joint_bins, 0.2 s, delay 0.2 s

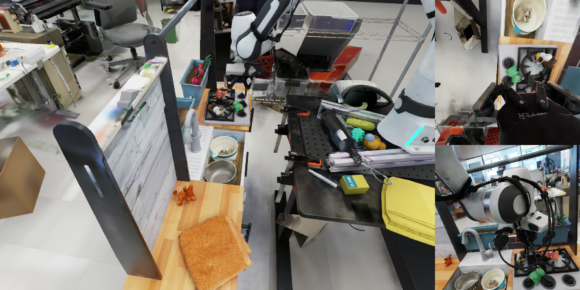R joints -27 49 -1 -103 -1 152 55, 560 -294 219, -1 0 -100, 99 13 -1, 63. Camera 477 712 826, 13 -72 -68, -98 -18 1

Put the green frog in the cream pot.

126 141 128 137 128 132 121 194
